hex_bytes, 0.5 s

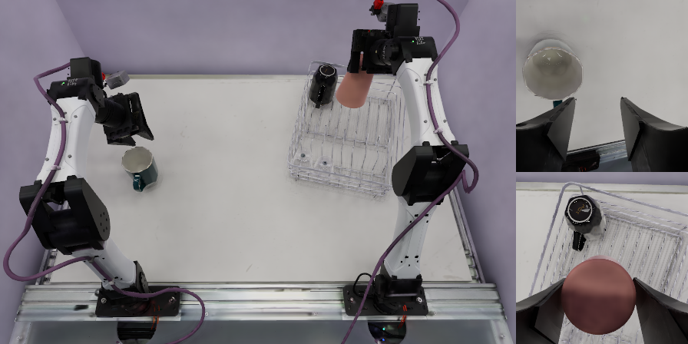R 280 703 713, -14 67 73, 99 11 9, 67. L -292 761 526, 26 88 40, 94 -33 11, 49. Camera 968, 0 87 49, 100 -1 0

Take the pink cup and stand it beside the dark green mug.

7135597C5B946B5A71B427A9AF17F652B9035E86E1
